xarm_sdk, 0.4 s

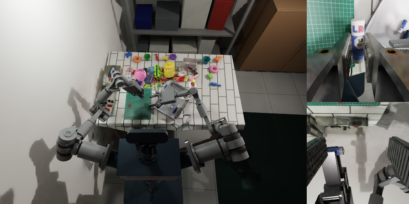R 424 12 166, 0 90 -43, -100 0 1, 65. L 469 75 177, 8 -39 -92, -3 -92 39, 13. Camera -200 -37 1321, 47 2 -88, 0 -100 -2
right.set_servo_cartesian([423.7, 12.0, 166.5, 179.2, 64.8, -90.9])
right.set_gripper_position(690)
left.set_servo_cartesian([468.6, 75.0, 177.0, 156.8, -4.8, 0.5])
left.set_gripper_position(132)

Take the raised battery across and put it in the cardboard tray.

right.set_gripper_position(703)
left.set_servo_cartesian([545.1, 185.7, 147.3, 165.7, -9.7, 0.5])
left.set_gripper_position(71)
